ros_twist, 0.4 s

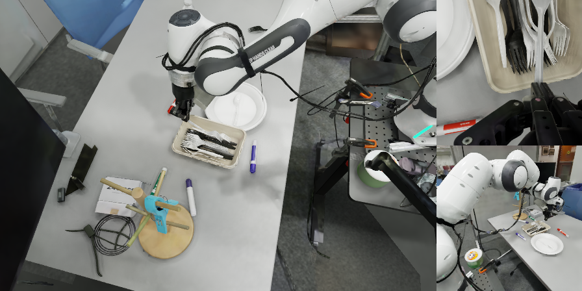R 750 180 110, 6 14 -99, 28 95 15, 6. Camera 536 660 893, 10 -45 -89, -98 -21 -1

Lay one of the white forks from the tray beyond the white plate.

twist: {linear: {x: 0.000, y: 0.000, z: -0.003}, angular: {x: 0.01, y: 0.00, z: -0.01}}
gripper: {position: 0.000}
